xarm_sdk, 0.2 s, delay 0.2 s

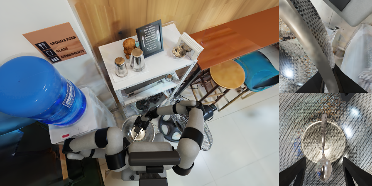R 187 40 -482, -41 25 -88, 52 85 0, 55. L 94 155 -544, 35 -20 -91, -53 76 -38, 11. Camera 36 56 680, 36 -2 -93, -3 -100 1
right.set_servo_cartesian([187.0, 40.0, -481.6, 180.0, -28.5, 148.6])
right.set_gripper_position(521)
left.set_servo_cartesian([94.5, 154.9, -544.0, -157.7, 9.0, -141.1])
left.set_gripper_position(106)

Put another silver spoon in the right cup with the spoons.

right.set_servo_cartesian([180.3, 40.6, -518.3, 180.6, -30.6, 148.0])
right.set_gripper_position(203)
left.set_servo_cartesian([94.6, 154.7, -543.8, -157.7, 9.0, -141.1])
left.set_gripper_position(0)
